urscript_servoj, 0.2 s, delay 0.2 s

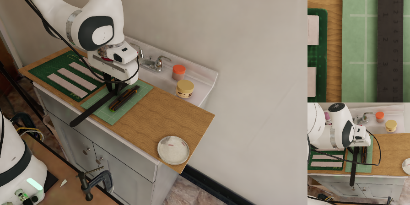R joints -18 -5 16 -157 0 153 46, 387 -20 30, 0 0 -100, -3 -100 0, 26. Camera -36 -420 533, 63 34 -70, 53 -85 7
servoj([-0.3215, -0.0818, 0.2786, -2.7437, -0.0075, 2.6619, 0.7969])
rq_move(175)

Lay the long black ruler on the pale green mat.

servoj([-0.3218, -0.0691, 0.2792, -2.7320, -0.0132, 2.6621, 0.8011])
rq_move(136)
